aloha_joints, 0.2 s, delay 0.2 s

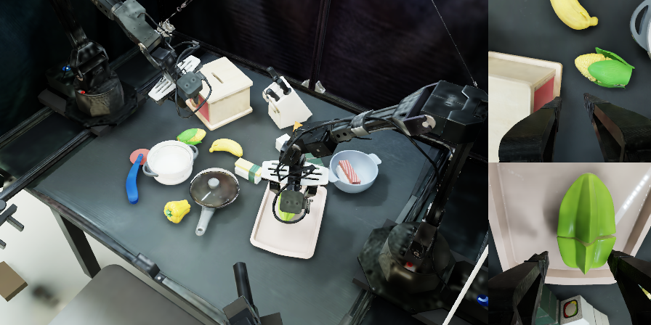R joints 0 3 40 -9 44 -108, 25 -161 36, 11 5 -99, -43 90 0, 55. L joints 2 -17 45 19 46 4, 70 181 120, 25 -27 -93, -93 19 -30, 20. Camera -605 -449 915, 55 37 -75, 57 -82 1
[0.033, -0.302, 0.786, 0.334, 0.805, 0.073, 0.33, -0.004, 0.044, 0.697, -0.160, 0.770, -1.891, 0.90]

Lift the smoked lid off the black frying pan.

[0.005, -0.245, 0.899, 0.450, 0.750, 0.176, 0.32, -0.028, -0.071, 0.590, -0.129, 0.993, -1.987, 0.92]
